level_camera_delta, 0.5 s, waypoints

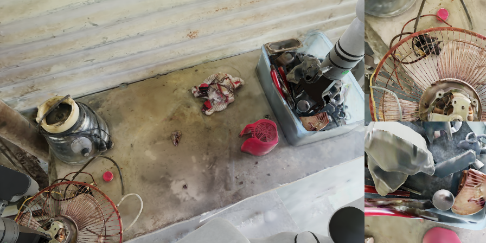R 331 638 364, -3 100 -1, 50 1 -87, 48. L -310 656 29, 1 100 2, 94 0 -33, 8. Camera 864, 0 90 43, 100 0 0

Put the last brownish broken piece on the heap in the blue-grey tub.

R318564523496463509499 L500500500500500500492
